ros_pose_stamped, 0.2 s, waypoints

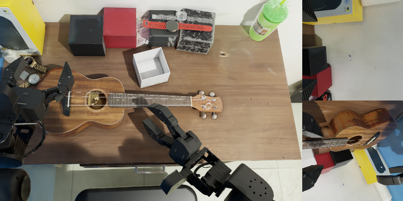R 357 -35 108, 74 63 -25, 45 -19 87, 60. L 483 235 223, 95 -14 -28, -14 -99 2, 108. Camera 158 10 867, 30 -6 -95, -3 -100 6
right_pose: {position: {x: 0.3569, y: -0.0347, z: 0.1080}, orientation: {x: 0.482, y: 0.625, z: 0.601, w: 0.126}}
right_gripper: {position: 0.0604}
left_pose: {position: {x: 0.4832, y: 0.2347, z: 0.2234}, orientation: {x: 0.797, y: -0.052, z: 0.599, w: 0.050}}
left_gripper: {position: 0.1078}

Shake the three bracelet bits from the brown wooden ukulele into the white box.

right_pose: {position: {x: 0.3594, y: -0.0269, z: 0.0766}, orientation: {x: 0.415, y: 0.670, z: 0.606, w: 0.109}}
right_gripper: {position: 0.0597}
